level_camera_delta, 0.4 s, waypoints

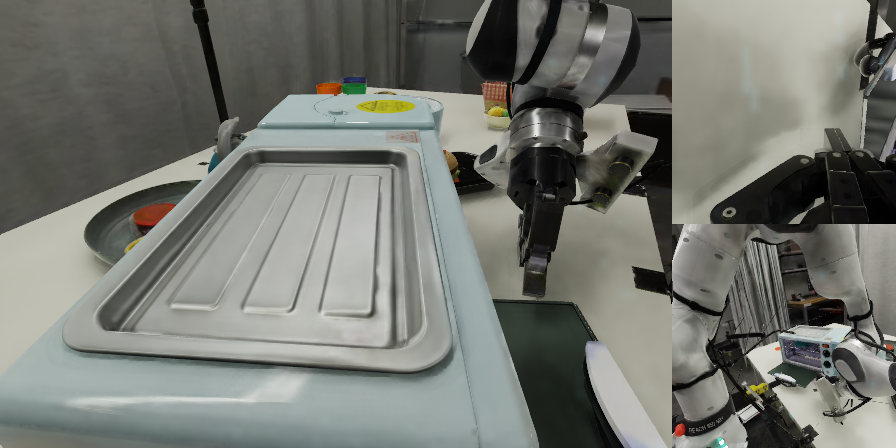R 206 280 345, -28 55 -79, -18 -84 -51, 0. Camera 315, -2 49 87, 100 4 0

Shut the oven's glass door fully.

R500506461498499500499
